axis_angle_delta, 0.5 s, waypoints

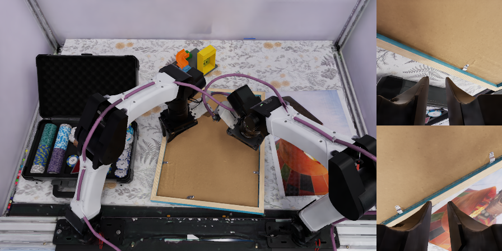R 261 -178 87, 31 4 -95, 81 -53 25, 23. L 288 83 67, -6 2 -100, -87 -49 4, 23. Camera -186 -5 929, 51 3 -86, 2 -100 -2

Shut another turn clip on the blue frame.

right position: 8.0 2.1 0.0; rotation: 0.41 -0.67 -0.62 29.6; gripper: 2.6
left position: -9.0 -2.2 1.0; rotation: -0.05 -0.10 0.99 24.9; gripper: 3.2
